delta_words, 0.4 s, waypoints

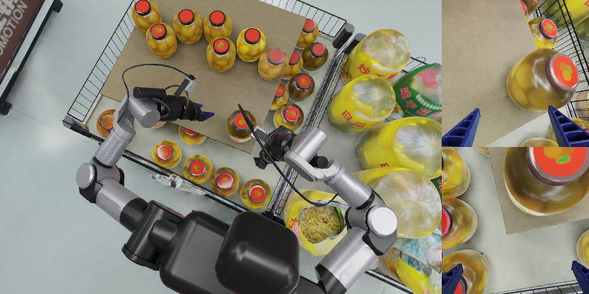R 155 1061 189, -34 91 22, 55 0 84, 103. L -55 1041 326, 70 67 24, 65 -47 -59, 70. Camera 1367, 0 99 17, 100 0 0

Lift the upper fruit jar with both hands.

done
